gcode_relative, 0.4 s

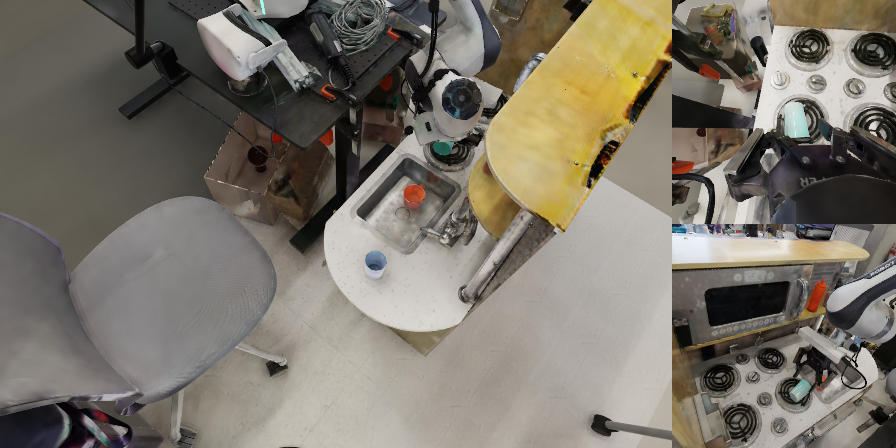R 553 37 73, -16 49 -86, 97 21 -6, 68. Camera 802 -668 934, -30 34 -89, 74 67 0

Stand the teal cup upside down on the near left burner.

G91 G1 X-1.7 Y7.5 Z5.5 A-15.7 B-4.2 C1.2 S67.9
